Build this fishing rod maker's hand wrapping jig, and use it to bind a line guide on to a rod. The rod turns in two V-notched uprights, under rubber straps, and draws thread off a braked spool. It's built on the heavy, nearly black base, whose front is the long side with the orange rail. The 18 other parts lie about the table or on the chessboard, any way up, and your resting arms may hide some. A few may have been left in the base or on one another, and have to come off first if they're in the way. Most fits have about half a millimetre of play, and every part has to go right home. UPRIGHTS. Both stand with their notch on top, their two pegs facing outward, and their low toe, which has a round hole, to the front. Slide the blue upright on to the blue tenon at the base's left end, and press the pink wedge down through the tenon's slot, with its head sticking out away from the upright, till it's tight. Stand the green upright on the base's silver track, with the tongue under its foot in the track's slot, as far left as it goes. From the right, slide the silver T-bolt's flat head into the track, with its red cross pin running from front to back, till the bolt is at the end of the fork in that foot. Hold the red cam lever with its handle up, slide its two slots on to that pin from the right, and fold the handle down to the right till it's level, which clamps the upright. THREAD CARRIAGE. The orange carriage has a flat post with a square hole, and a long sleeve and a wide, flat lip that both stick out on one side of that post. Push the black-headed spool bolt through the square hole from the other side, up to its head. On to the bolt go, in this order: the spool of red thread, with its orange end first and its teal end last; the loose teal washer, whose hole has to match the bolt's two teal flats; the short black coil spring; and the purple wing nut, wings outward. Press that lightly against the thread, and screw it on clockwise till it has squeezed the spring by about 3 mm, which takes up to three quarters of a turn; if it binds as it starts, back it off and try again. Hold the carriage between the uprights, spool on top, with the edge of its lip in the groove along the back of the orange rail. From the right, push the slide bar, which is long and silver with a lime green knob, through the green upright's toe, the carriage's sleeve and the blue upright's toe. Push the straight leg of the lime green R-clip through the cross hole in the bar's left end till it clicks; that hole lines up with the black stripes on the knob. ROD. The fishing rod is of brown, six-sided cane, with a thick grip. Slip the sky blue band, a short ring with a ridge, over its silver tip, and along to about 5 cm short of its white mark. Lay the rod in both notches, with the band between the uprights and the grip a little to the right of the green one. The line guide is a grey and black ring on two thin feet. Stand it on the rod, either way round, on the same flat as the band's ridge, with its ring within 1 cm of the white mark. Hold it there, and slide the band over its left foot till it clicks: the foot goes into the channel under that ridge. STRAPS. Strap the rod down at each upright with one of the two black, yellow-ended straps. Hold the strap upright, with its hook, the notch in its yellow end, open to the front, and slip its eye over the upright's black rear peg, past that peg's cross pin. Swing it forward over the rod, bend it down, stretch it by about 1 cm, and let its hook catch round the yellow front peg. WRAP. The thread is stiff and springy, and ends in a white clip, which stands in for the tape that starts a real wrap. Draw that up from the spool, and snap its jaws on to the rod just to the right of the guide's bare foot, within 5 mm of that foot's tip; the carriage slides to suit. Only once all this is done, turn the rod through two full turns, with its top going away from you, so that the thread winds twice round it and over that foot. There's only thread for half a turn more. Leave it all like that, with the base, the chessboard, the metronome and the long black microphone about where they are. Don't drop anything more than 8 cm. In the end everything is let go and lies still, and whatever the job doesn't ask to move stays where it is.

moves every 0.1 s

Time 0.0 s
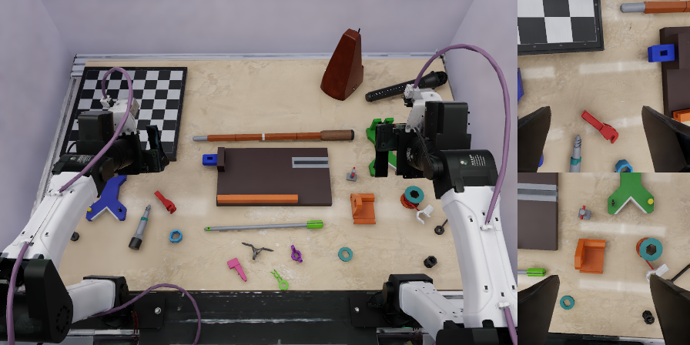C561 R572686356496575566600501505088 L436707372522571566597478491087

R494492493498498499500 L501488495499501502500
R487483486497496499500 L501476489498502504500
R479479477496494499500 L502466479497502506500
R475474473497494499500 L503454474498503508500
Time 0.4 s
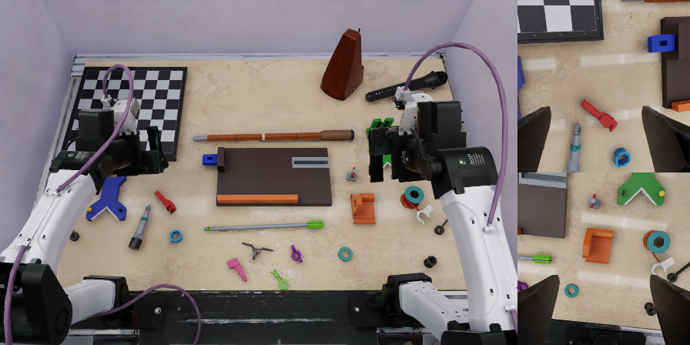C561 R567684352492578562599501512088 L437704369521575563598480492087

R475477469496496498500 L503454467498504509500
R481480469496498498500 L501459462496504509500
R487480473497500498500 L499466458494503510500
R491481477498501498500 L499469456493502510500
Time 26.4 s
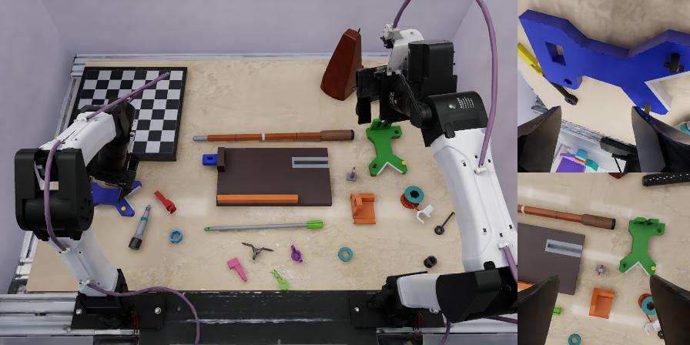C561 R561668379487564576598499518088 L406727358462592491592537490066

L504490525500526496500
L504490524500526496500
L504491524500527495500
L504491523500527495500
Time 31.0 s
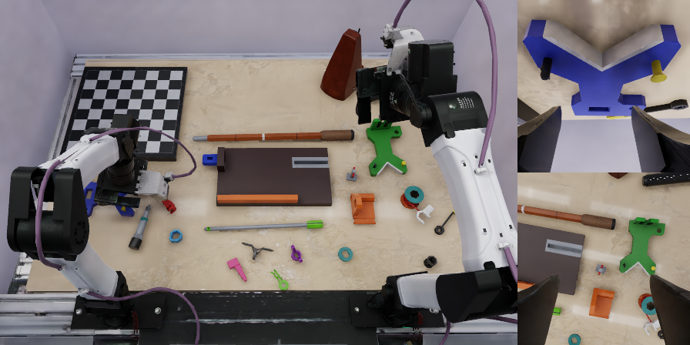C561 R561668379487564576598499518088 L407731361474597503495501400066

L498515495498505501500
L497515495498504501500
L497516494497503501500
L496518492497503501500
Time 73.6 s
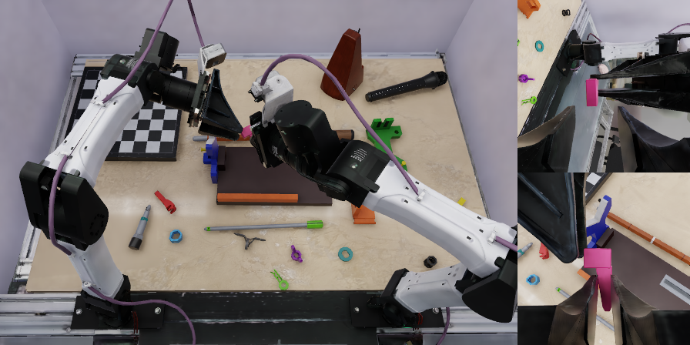C561 R498666360446542573582506557013 L492663362595528484524406474040

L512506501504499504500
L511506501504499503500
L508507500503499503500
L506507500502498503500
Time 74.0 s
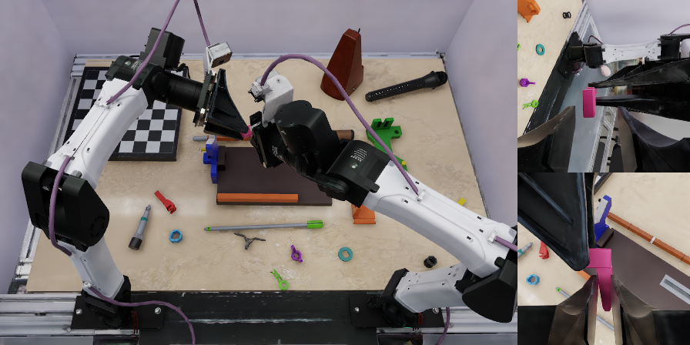C561 R498666360446542573582506557013 L494663362595529484524407472040

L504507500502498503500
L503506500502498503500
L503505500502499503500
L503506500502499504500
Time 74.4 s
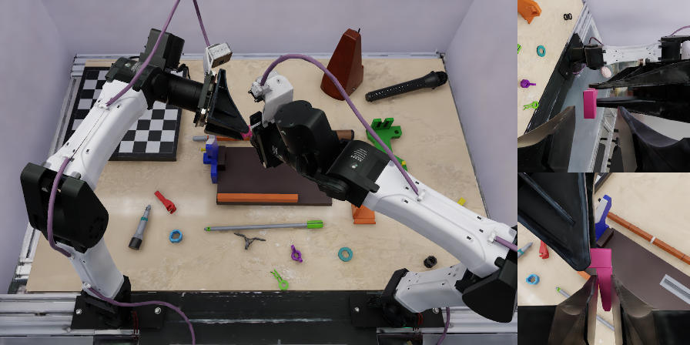C561 R498666360446542573582506557013 L495663362595529485524407472040

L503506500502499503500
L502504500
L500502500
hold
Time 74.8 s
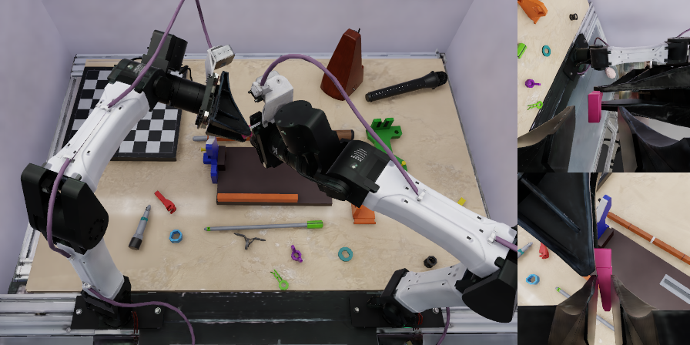C561 R498666360446542573582506557013 L495664362594532486527408471040

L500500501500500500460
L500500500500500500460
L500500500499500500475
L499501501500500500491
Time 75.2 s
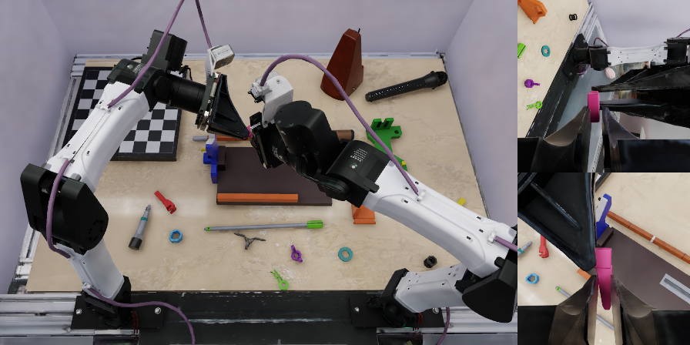C561 R498667360446543573582506557013 L495664362594532486527408471009

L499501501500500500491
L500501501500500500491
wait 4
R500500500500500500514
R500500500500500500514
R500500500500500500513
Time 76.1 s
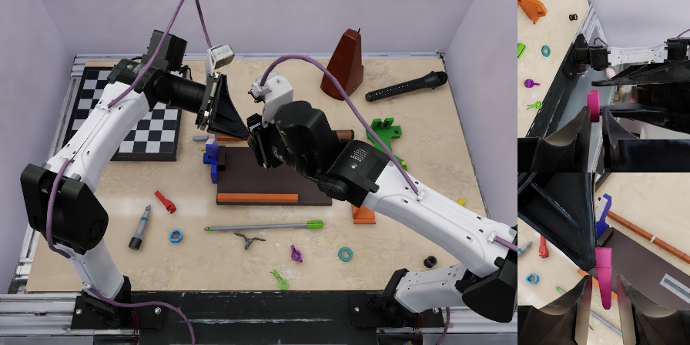C561 R498667360446543573582506557024 L495664362594532487527408471009

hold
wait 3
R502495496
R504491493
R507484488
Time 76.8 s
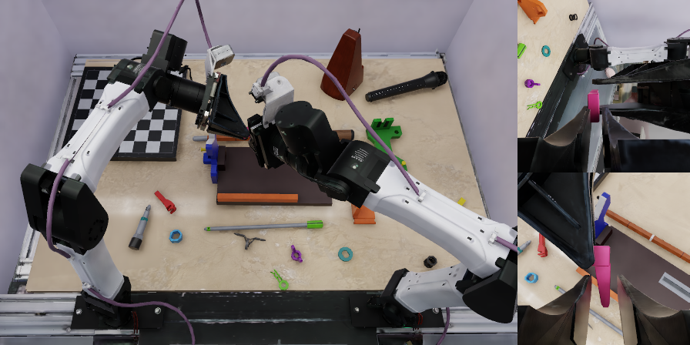C561 R499667360447544573582506557025 L495664362594532487527408471009

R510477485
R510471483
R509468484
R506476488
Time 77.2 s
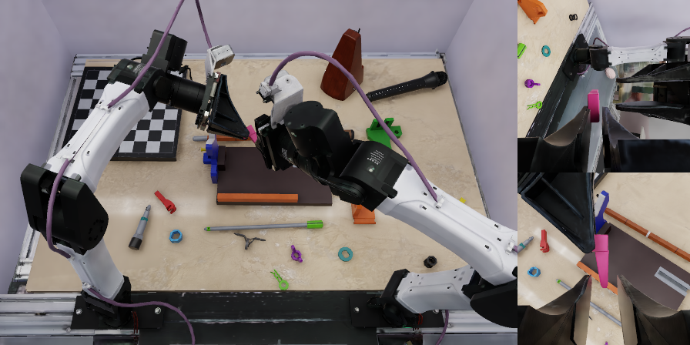C561 R502662356447543573582505557025 L495664362594532487527408471009

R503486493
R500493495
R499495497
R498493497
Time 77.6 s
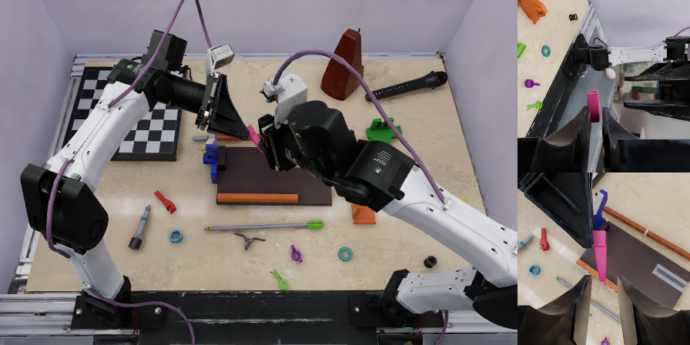C561 R503660355447543573582505557025 L495664362594532487527408471009

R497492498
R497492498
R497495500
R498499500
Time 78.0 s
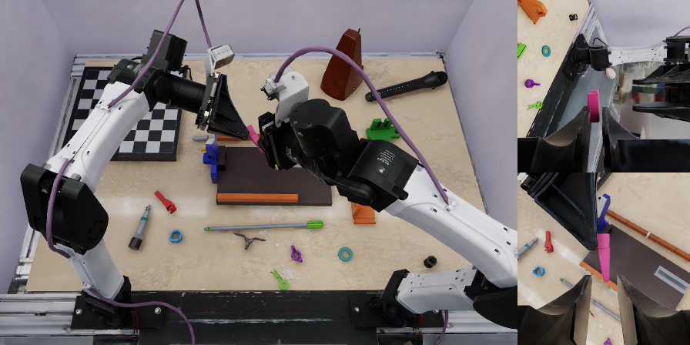C561 R503657354446542573582506557025 L495664362594532487527408471009

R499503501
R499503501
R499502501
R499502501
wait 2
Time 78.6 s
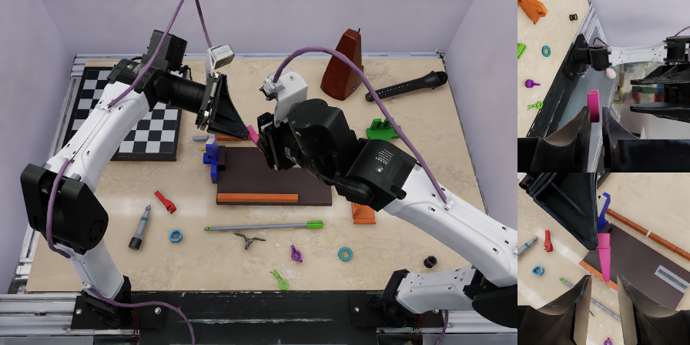C561 R503658354446543573582506557025 L495664362594532487527408471009

hold
hold
R493511502505499495540 L487497504506501501491
R486523505509499491540 L474494509513502503491
R478535507513499486540 L462493511518503504491
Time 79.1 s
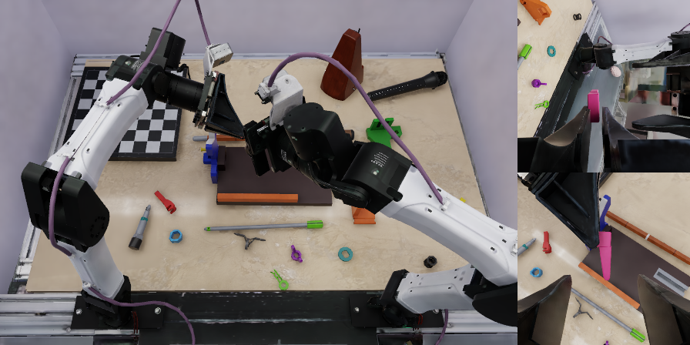C561 R500660354447542574582501558066 L493664363594533487527411464009

R476546511515500482523 L453493513521503505491
R481538512514501484519 L459498505516503505491
R483533514516501486508 L464510501516505507491
R483529514518501487500 L467520499516507508491
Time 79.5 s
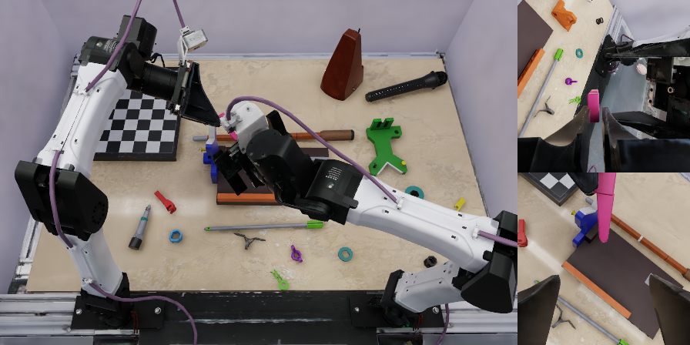C561 R494673356453542578579481558086 L481663367592538492528420447009

R485525512516501489500 L472520499514506507491
R482530511516500486500 L471525502516506507491
R482532512517500485500 L470529503518507507491
R486527511516500487500 L474528501515506507491
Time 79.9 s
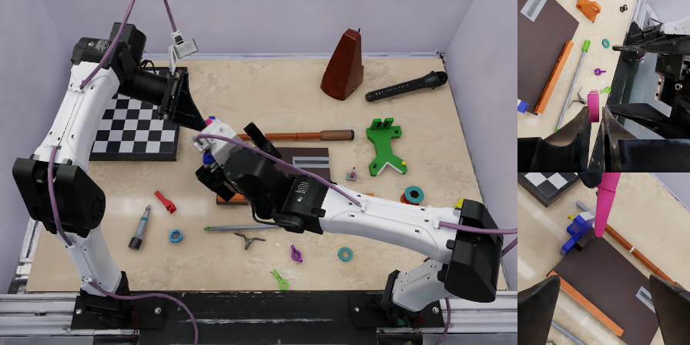C561 R487682359457537582574463556086 L474671369590544494528432432009

R485531510516500486500 L473531501516507508491
R484531510517501486500 L473531500517508508491
R486525509516501488500 L477527499515507507491
R484530508516500486500 L476528500517508507491
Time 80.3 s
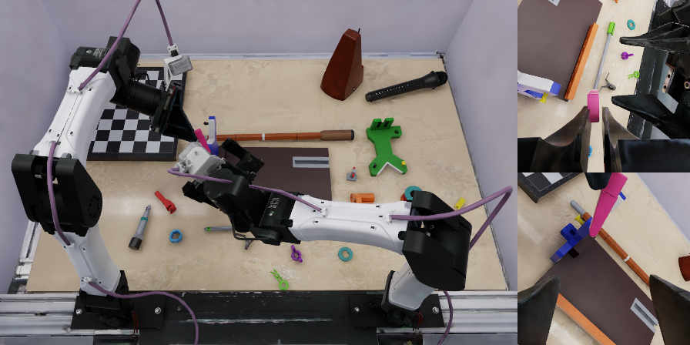C561 R481692361460532586567446551086 L467682370587550494527443422009

R485531509517500485500 L476527502519509507491
R488525508515500488500 L478522502518508506491
R487529507515500487500 L478524505519509507491
R486529507516500486500 L479528507520510507491
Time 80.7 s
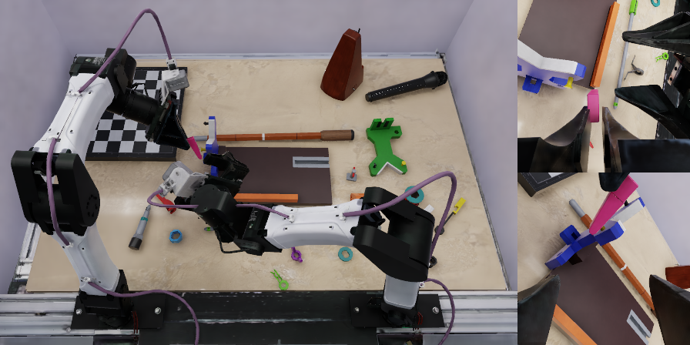C561 R475701364463526589558431544086 L462691372584555494522458412009

R487523507515500489500 L482525506517509507491
R487526506515500487500 L487529509518511508491
R486522506515500488500 L493532514519512508491
R489510505513500492500 L495526511515510507491
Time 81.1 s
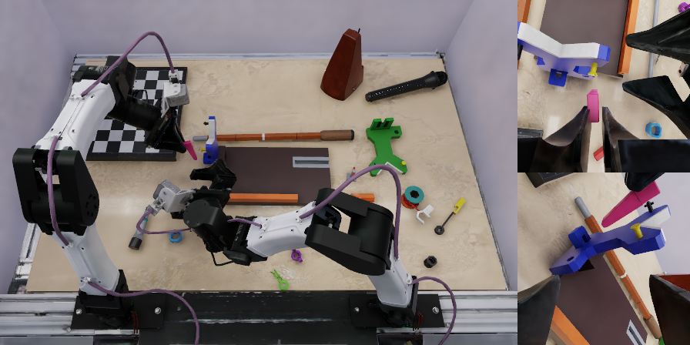C561 R470713365465521592545418535086 L459700375580560497515476404009

R493501503509500496500 L503526513512510507491
R497488502506501501500 L510523515511510507491
R498482502505501504500 L515523514510510506491
R498486501504501504500 L514519512508509505491
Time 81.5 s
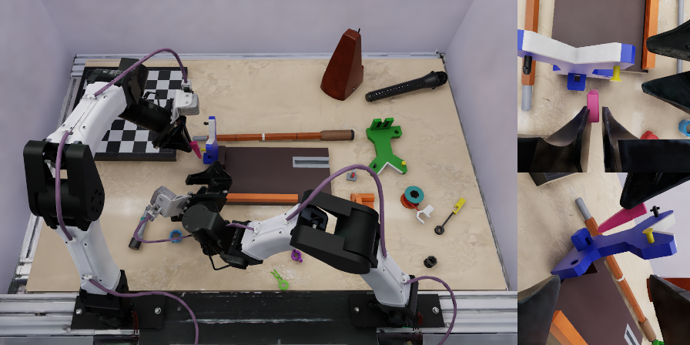C561 R469714366466517592542415531086 L462707379576564496506488401009

R499489500503500503500 L510515510507507505491
R499492500 L506511508505505505491
R500495499 L506508507505504504491
R500497499 L506506506504504504491
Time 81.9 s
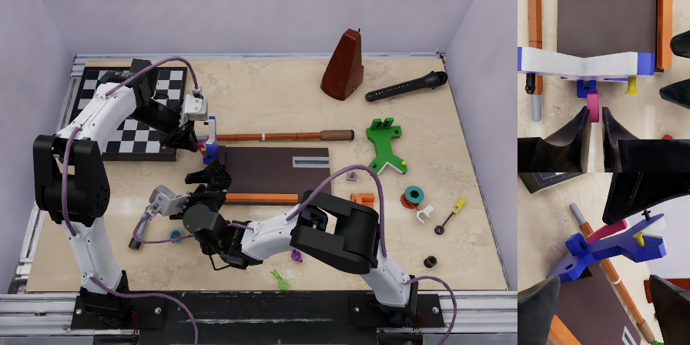C561 R469712366466514593544415529086 L464711382574567496500494400009

L505505506504504503491
L505505505503504503491
L505504506503504503491
L505502505503503503491
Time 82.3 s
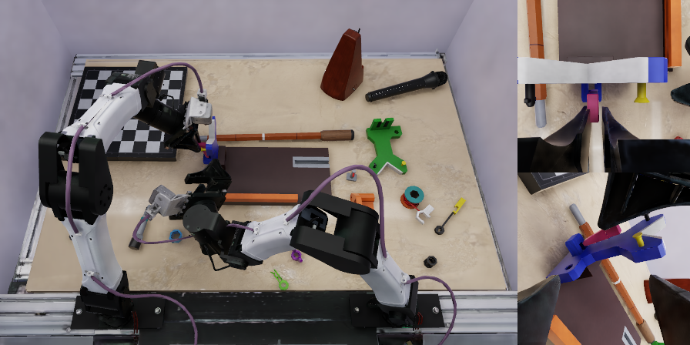C561 R469712366466514593544415529086 L465714383573568495496496400009

L504499504502502502491
L502496503
L501496502
L501496501
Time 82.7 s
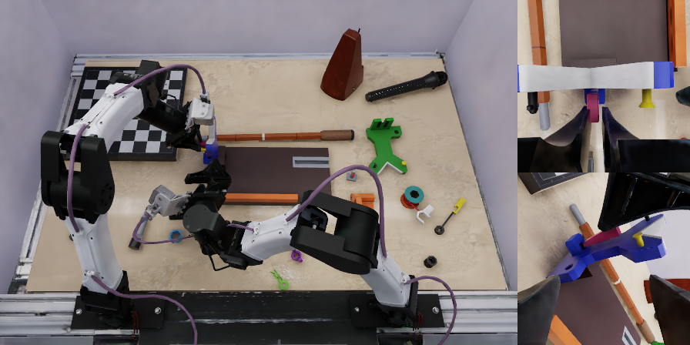C561 R469712366466514593544415529086 L466715384573569495495498400009

L501496501
L501496500
L501498499
L500500497
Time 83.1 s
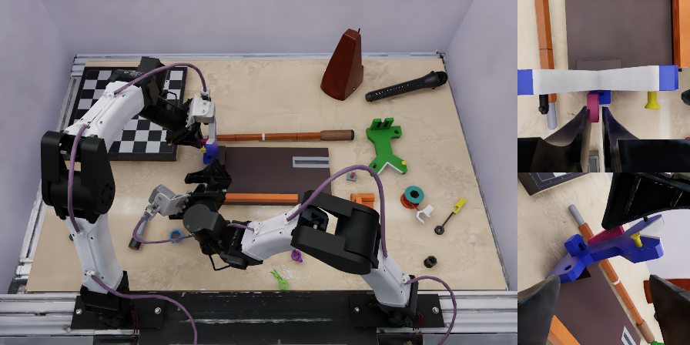C561 R469711366466514593545415529086 L466713385572569496495500400009

R501502500 L499501497
R501503500 L499501497
R501503500 L499500498
R501503500
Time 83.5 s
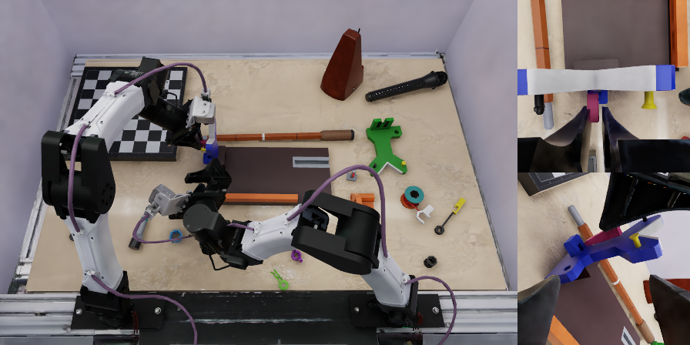C561 R469711366465514593545415529086 L466714384572570495495499400009

R501503500
R501503500
R501503500
R501503500
R501502500 L501502499499499500491
L501505498497498501491
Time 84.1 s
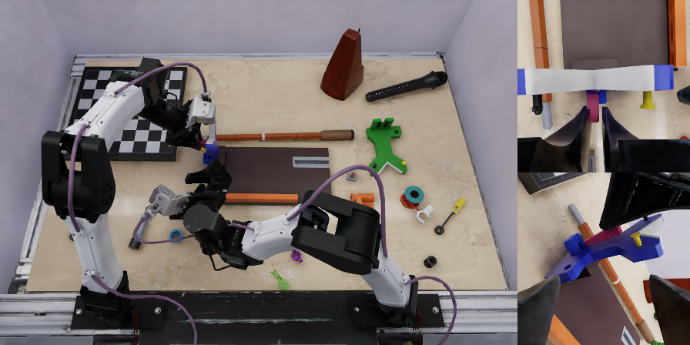C561 R469711366466514593544415529086 L466714384572570495495498400009

L501507497496497501491
L501506498496498501491
L502506498497499501491
L501505498
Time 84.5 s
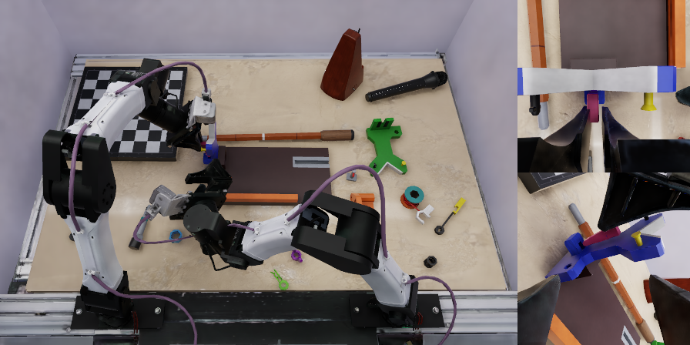C561 R469712366466514593544415529086 L466715384571570494496496400009

L501503499
L501502499
L501502499
L501502499
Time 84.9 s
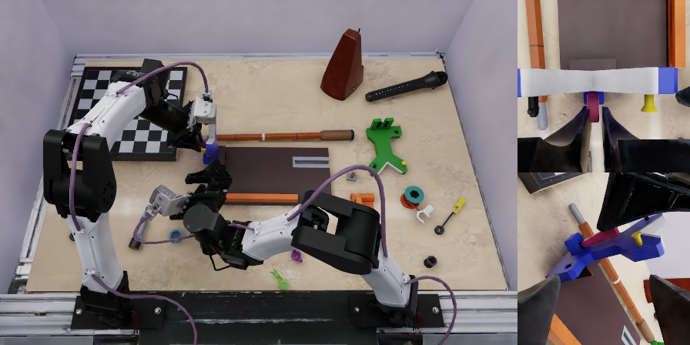C561 R469712366466514593544415529086 L466715384571570494496495400009

hold
hold
L500503500
L500504500500499501491
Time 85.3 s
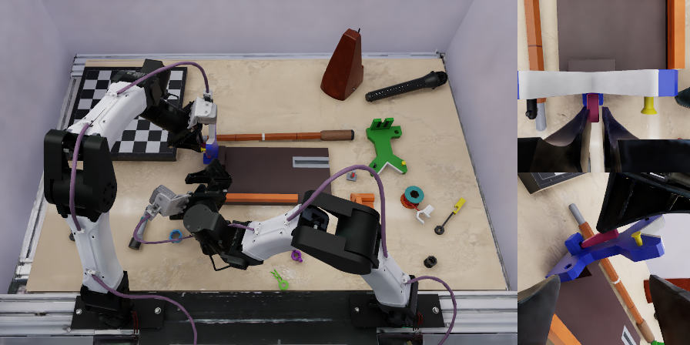C561 R469712366466514593544415529086 L466715383571570494497495400009

L501506499
L502507499499500499491
L502508499500500499491
L501510499
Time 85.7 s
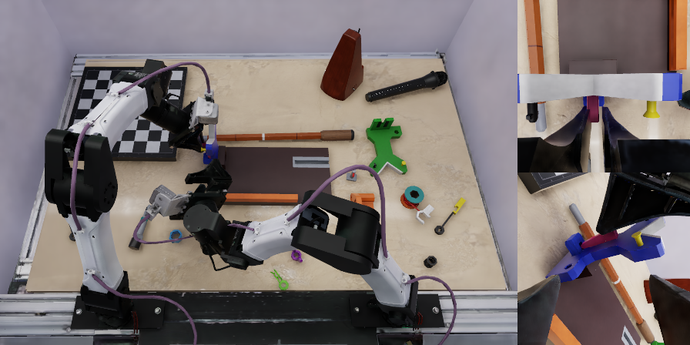C561 R469712366465514593544415529086 L467716384571571494497495400009

L500511498501500500491
L500511498500500501491
L500512497
L500510497499500501491
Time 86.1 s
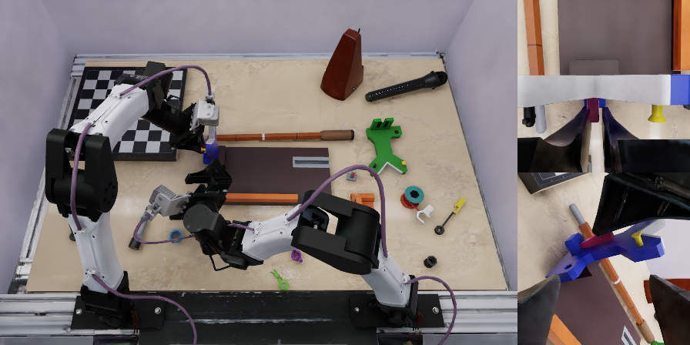C561 R469712366465514593544415529086 L467718384570571495497495400009

L501511496
L501512497498500499491
L500511497499500500491
L500509497
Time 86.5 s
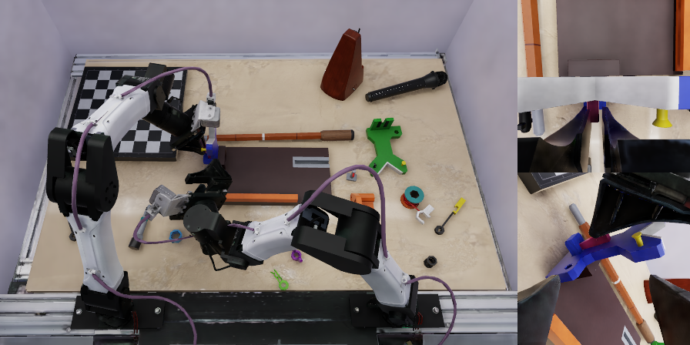C561 R469712366465514593544415529086 L467719384570571494497495400009

L500507497
L500506497
L500506497
L500504497
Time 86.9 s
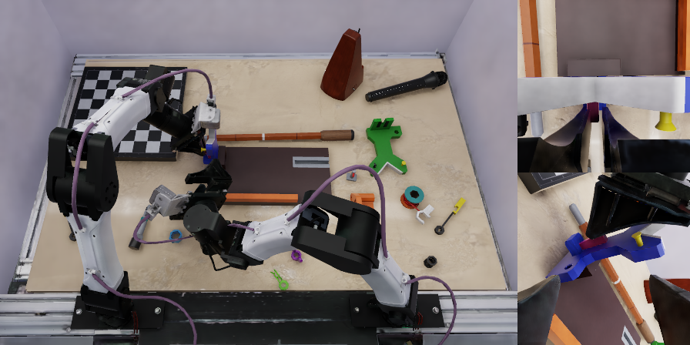C561 R469712366465514593544415529086 L467720384570571495497495400009

L500502498
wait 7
L500502499500500501491
L500504499
L499506499500500500491
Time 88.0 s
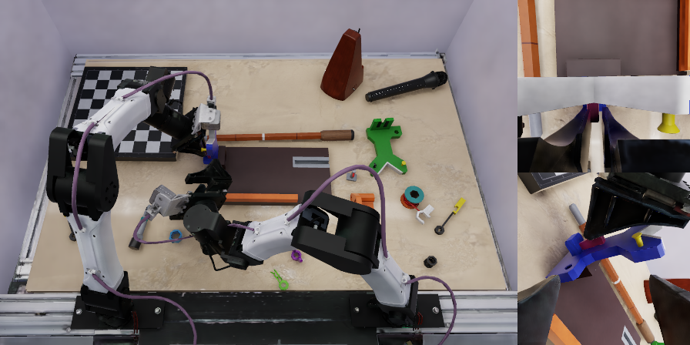C561 R469712366465514593544415529086 L467721384570571495497495400009

L498506500499500499491
L498506500500500498491
L498506500501500498491
L499508499501500500491
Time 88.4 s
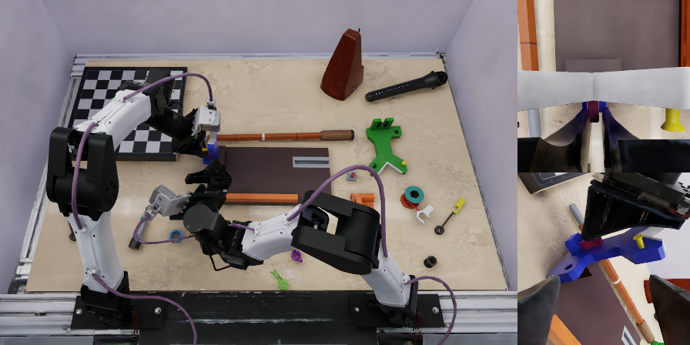C561 R469712366465514593544415529086 L467722384571570495498496400009

L500508498501500501491
L499508499500500502491
L499509500498500502491
L498510500498500501491
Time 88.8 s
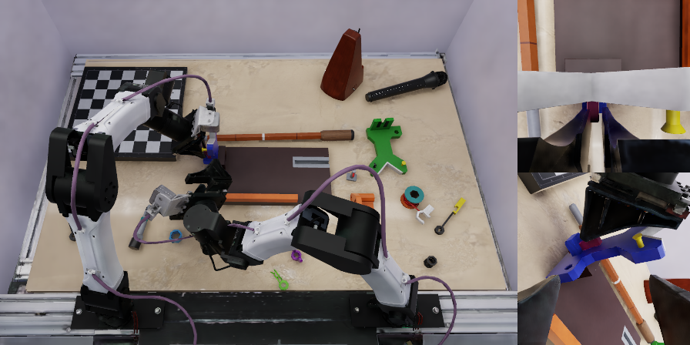C561 R469712366465514593544415529086 L467723384571570496498496400009

L498512500498500500491
L499513500500500500491
L500515499501501501491
L499515498500501501491
L499514499499501503491
L499513499498501503491
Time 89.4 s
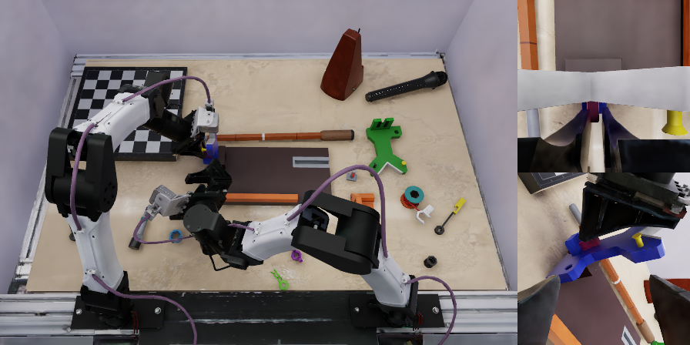C561 R469712366465514593544415529086 L467723384572569496498497400009

L499513499498501503491
L499513499498501503491
L500513499499501503491
L500512500499501503491
L500512499499501503491
L499513499498501503491
L499513499498501503491
L499512499498501503491
L500513499498501503491
L500512499499501503491
L500512500499501503491
L499512499499501503491
L499513499498501503491
R514502504497503503482 L499506500499500501491
R528504509495505506482 L498500501500499500491
R525503507495505505486 L498500501500499500514
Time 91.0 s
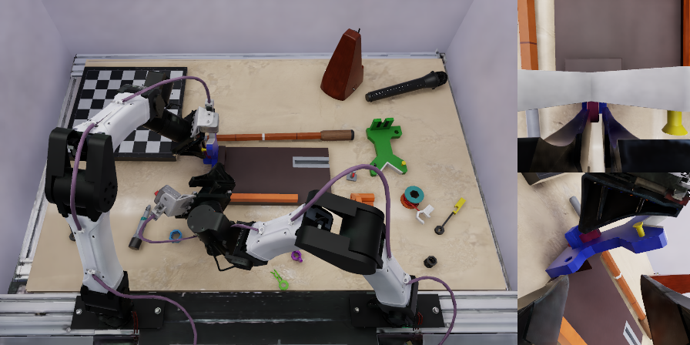C561 R473713366467516593546417531069 L467723384572569496498497400009

R516500508497504505500 L499500501500499500512
R504499505498502503500 L499500501500500500511
R500502501 L499499502
R500503500 L499498503
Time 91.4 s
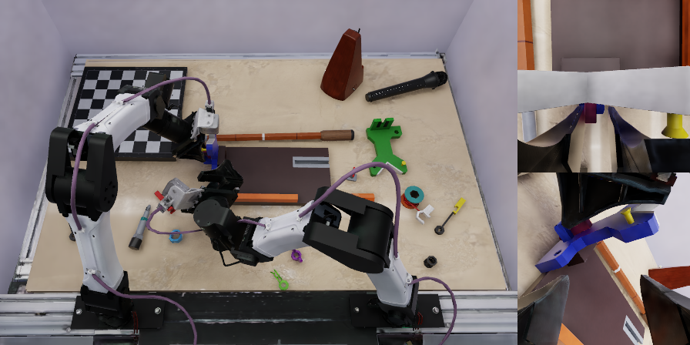C561 R476712367469517593549419531069 L467724383572569495498495400021

L499497504
R514502504497502504500 L497493504
R528503508495505506500 L496490504
R542505511493507509500 L494487504
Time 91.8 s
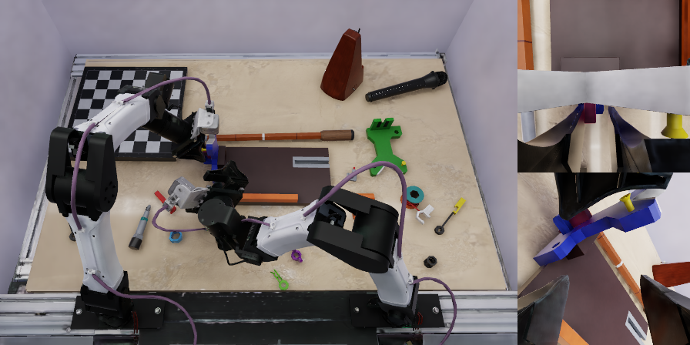C561 R480713368470519594552421533069 L467724383572569495498495400021

R534502511495507508500 L494487504
R533503510494506509500 L493481505
R533506508493506509500 L491478506503500499500
R541510508491506509500 L488473506503500499500
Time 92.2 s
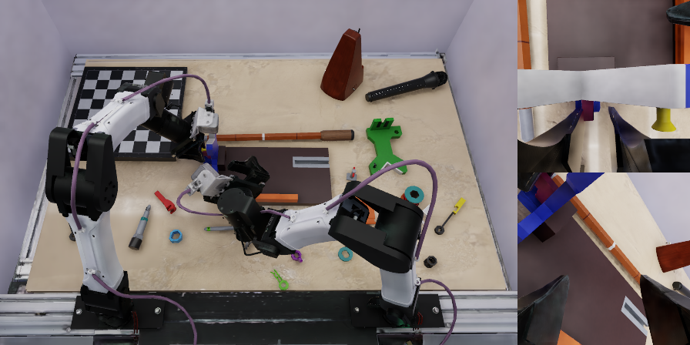C561 R492714371475522594561428533069 L467723382571570493497494400021

R534507508493506507500 L488476506504499499500
R533506508493506508500 L488475505503499499500
R533509507493505508500 L489475504504499499500
R541512507491506508500 L489471505504500499500
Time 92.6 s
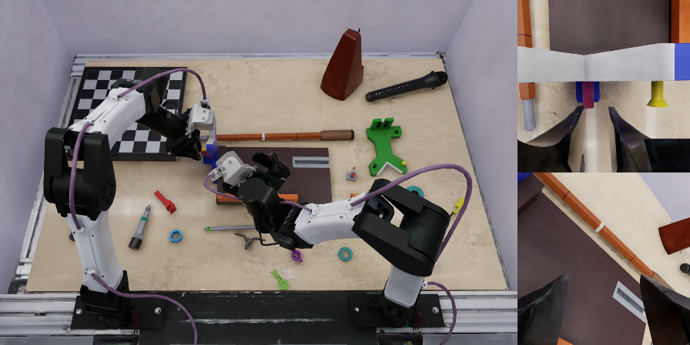C561 R504714374480526594570436533069 L464720382571570493497493400021

R534510507493505506500 L490472506505500499500
R532508507493505507500 L487470504505494499500
R532509506493504507500 L484471501504489500500
R540511507491505507500 L481469499503484500500
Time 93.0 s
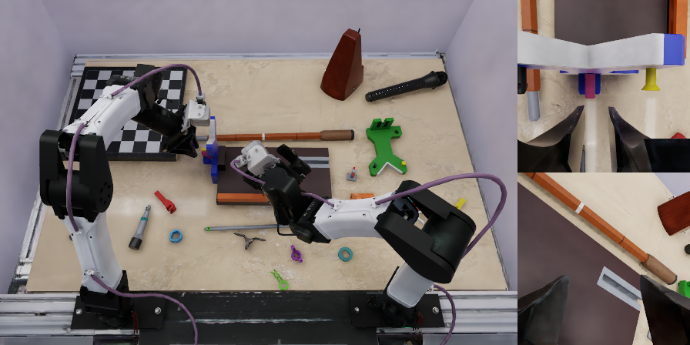C561 R515715377484531594577444531069 L462717382571570496501493400021

R533509506493504505500 L483472500504485500500
R531508506493504506500 L482474500503484500500
R531510504492503506500 L480478499503483501500
R539513505491504507500 L477479497502480501500
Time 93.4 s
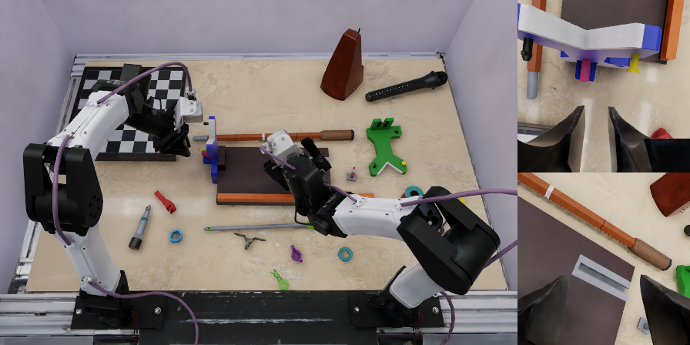C561 R527715379488535593583452529069 L458712380571571505514492401021

R533511505492504505500 L480480499503483501500
R530510504492503506500 L479478500504483501500
R529511504492502506500 L478479499503482501500
R537512505491503507500 L474481495502480501500
